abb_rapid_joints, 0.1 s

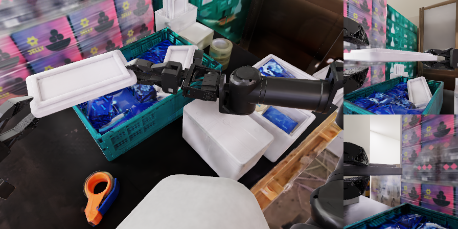R joints 119 -102 -110 -113 -169 2 11, 591 -211 360, 80 59 -1, -1 0 -100, 19. L joints -81 47 -84 -69 -13 -42 9, 621 57 361, 42 -91 0, 0 0 -100, 41. Camera 105 -3 804, 48 -37 -79, -61 -79 0
T_ROB_R: MoveAbsJ [118.6,-101.8,-109.9,-112.7,-169.0,2.3,10.6], vmax, fine, tool0;
T_ROB_R: g_MoveTo 18.7;
T_ROB_L: MoveAbsJ [-80.7,47.4,-83.7,-68.6,-13.0,-42.2,8.6], vmax, fine, tool0;
T_ROB_L: g_MoveTo 40.6;

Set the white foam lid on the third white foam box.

T_ROB_R: MoveAbsJ [118.7,-99.9,-109.9,-111.0,-169.5,5.6,11.8], vmax, fine, tool0;
T_ROB_R: g_MoveTo 11.5;
T_ROB_L: g_MoveTo 42.5;
